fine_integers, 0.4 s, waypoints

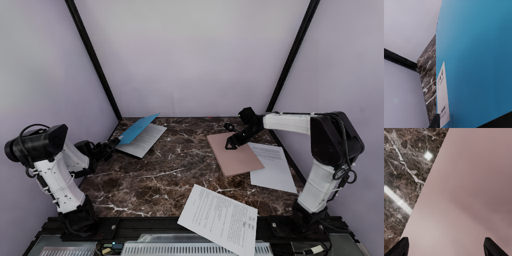R 365 -212 92, 21 40 -89, 61 -77 -20, 76. L 402 472 59, 93 -15 -34, -36 -62 -70, 20. Camera -165 3 675, 76 0 -65, 0 -100 -1
36531,-21164,9212,-26380,-8511,-4786,7576,40243,47213,5924,-20217,10986,-15209,2000

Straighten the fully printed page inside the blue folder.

32843,-28579,7847,-27789,-6187,-1944,7042,39920,46923,4317,-19833,12963,-13155,3300
